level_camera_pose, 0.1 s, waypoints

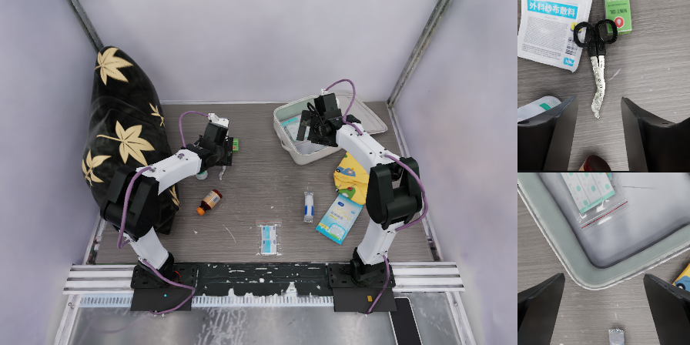R 175 808 618, -7 78 62, 98 17 -10, 86. L -155 855 578, 6 73 69, 99 2 -11, 47. Camera 947, -2 86 51, 100 2 0
R544702405493578562598517490086 L461714394506573569599502489047

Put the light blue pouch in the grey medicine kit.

R552705382516586549589509456087 L461714396503572570600503493046
